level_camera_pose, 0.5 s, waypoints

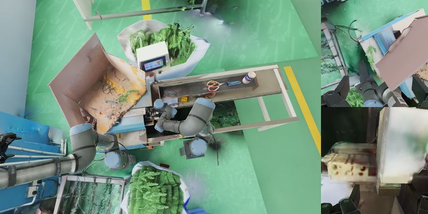R -35 1528 467, -7 98 16, -97 -3 -23, 68. L -755 892 65, 4 98 20, 32 -20 92, 87. Camera 1447, 0 95 30, 100 0 0
R491882367493598516403497477068 L311723266504598520532480592087

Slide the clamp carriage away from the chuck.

R499883368493599516403497477067
